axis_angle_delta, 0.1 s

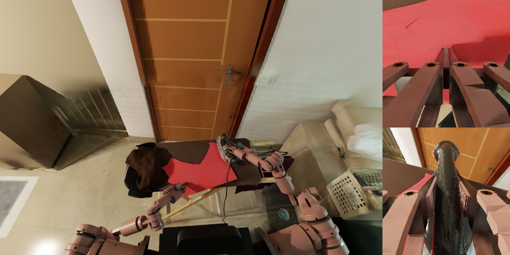R 571 -254 135, 77 29 -56, 35 -94 0, 24. L 368 60 19, 58 -50 -64, -65 -76 0, 0. Camera -58 46 1129, 62 -4 -78, -7 -100 -1

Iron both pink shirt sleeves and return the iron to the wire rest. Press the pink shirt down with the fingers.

right position: 0.1 -0.9 -1.9; rotation: 0.60 0.08 -0.79 0.5; gripper: 0.0
left position: 0.0 0.0 0.0; rotation: -0.12 -0.87 -0.47 0.1
